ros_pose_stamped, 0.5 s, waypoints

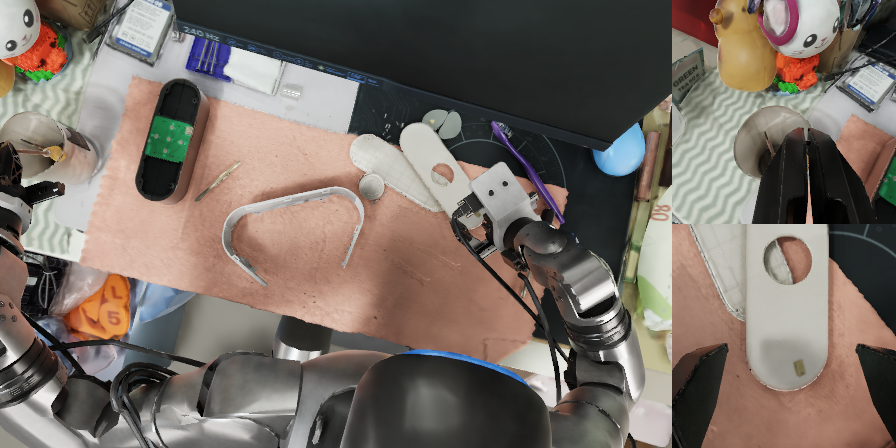R 251 -86 53, 33 37 -87, 74 -67 -1, 71. L 168 471 213, 71 44 -54, 53 -85 1, 2. Camera 142 92 765, 6 1 -100, 23 -97 0
right_pose: {position: {x: 0.2507, y: -0.0862, z: 0.0533}, orientation: {x: -0.884, y: -0.390, z: -0.234, w: 0.107}}
right_gripper: {position: 0.0707}
left_pose: {position: {x: 0.1677, y: 0.4706, z: 0.2131}, orientation: {x: -0.843, y: -0.245, z: -0.461, w: 0.130}}
left_gripper: {position: 0.0020}

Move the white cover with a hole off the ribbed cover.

right_pose: {position: {x: 0.2548, y: -0.0790, z: 0.0189}, orientation: {x: -0.884, y: -0.390, z: -0.232, w: 0.109}}
right_gripper: {position: 0.0710}
left_pose: {position: {x: 0.1707, y: 0.5185, z: 0.1883}, orientation: {x: -0.879, y: -0.255, z: -0.387, w: 0.113}}
left_gripper: {position: 0.0000}
